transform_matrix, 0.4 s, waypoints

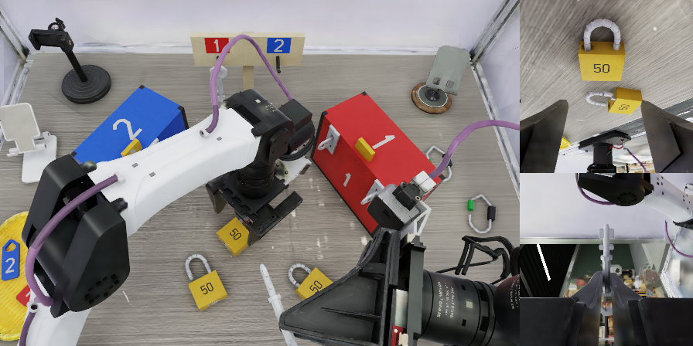R 55 -39 375, 24 97 -1, 0 -1 -100, 7. L 258 23 85, -5 3 -100, -73 -68 1, 79. Camera 5 0 720, 48 -2 -88, -1 -100 2
right matrix: 0.971 -0.003 0.241 0.055 -0.241 -0.005 0.971 -0.039 -0.002 -1.000 -0.006 0.375; gripper: 0.007
left matrix: 0.679 -0.733 -0.047 0.258 -0.732 -0.680 0.030 0.023 -0.054 0.014 -0.998 0.085; gripper: 0.079

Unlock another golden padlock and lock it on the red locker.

right matrix: 0.971 -0.002 0.239 0.055 -0.239 -0.005 0.971 -0.040 -0.001 -1.000 -0.005 0.375; gripper: 0.000
left matrix: 0.650 -0.758 -0.055 0.256 -0.756 -0.652 0.054 0.027 -0.077 0.007 -0.997 0.061
